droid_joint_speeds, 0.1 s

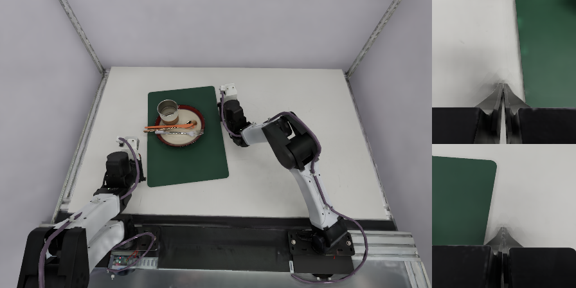R joints 35 140 82 40 19 6, 534 2 18, 93 25 -28, 26 -97 0, 0. L joints -1 56 6 14 -2 -2, 247 312 19, 79 4 -61, 5 -100 0, 0. Camera -117 17 853, 49 1 -87, 2 -100 -1

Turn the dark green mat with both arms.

[0.09, 0.05, 0.17, -0.13, 0.05, 0.04, 1.00, -0.38, 0.10, 0.04, 0.04, -0.23, -0.20, 1.00]
